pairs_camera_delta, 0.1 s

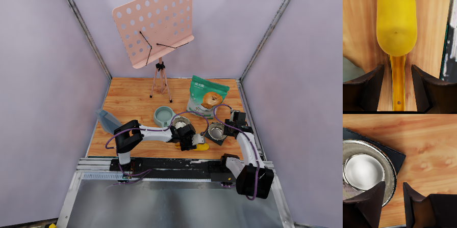R 372 121 940, 13 1 99, 98 14 -13, 30. L 113 208 942, 58 42 70, -2 86 -51, 47. Camera 941, -1 -51 -86

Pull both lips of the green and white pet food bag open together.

R: position x=-2 y=-6 z=-1 rotation rx=+1.5 ry=-0.7 rz=-0.2 grip=-1 | L: position x=-2 y=+0 z=+1 rotation rx=+0.0 ry=-0.4 rz=+0.3 grip=+1
